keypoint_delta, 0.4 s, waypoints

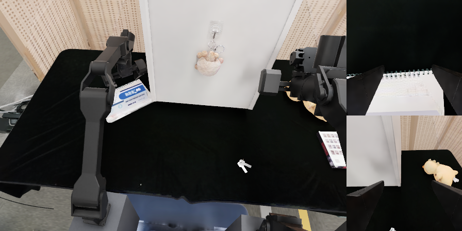R 311 429 433, 9 62 78, 99 0 -12, 86. L -213 698 710, -16 95 26, 87 1 48, 86. Camera 719, 0 80 60, 100 0 0

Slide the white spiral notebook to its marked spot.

R500500500500500500500500500 L501501469545511415521511480
